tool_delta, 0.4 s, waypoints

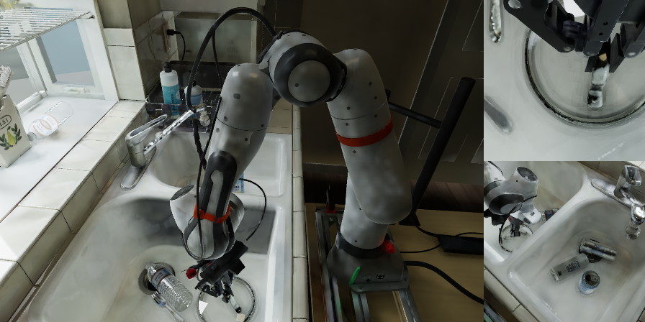R -43 855 505, 30 91 -27, 66 1 76, 17. Camera 657, 0 60 80, 100 0 0

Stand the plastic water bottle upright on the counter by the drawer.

R500499499500500500531
